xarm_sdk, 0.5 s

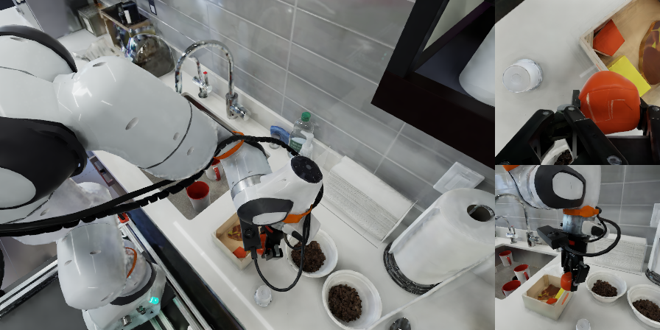R 314 -178 278, -21 9 -97, 57 82 -5, 51. Camera 76 -370 1047, 41 45 -79, 74 -68 0
arm.set_servo_cartesian([313.6, -178.5, 277.6, -177.2, -12.6, 144.8])
arm.set_gripper_position(489)

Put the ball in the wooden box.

arm.set_servo_cartesian([322.9, -88.4, 270.5, -185.2, -10.6, 143.8])
arm.set_gripper_position(100)
